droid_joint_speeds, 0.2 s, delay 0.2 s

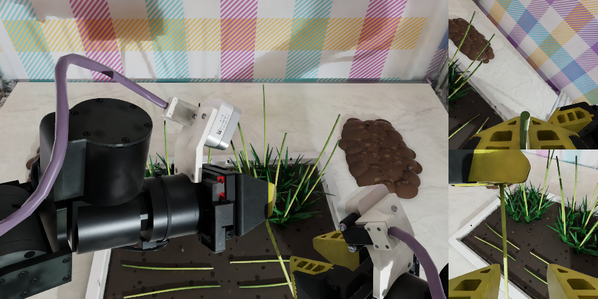R joints 76 36 38 -31 31 23, 144 -94 231, 68 60 -42, 62 -78 -11, 32. L joints -57 68 51 -1 10 -33, 198 -48 272, 36 -88 -31, -66 -48 58, 3. Camera -30 -1 585, 68 -1 -73, -1 -100 0

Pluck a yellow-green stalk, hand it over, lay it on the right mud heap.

[-0.08, 0.21, -0.01, 0.23, -0.07, -0.05, 0.75, 0.01, 0.00, -0.01, 0.04, 0.08, 0.00, 1.00]
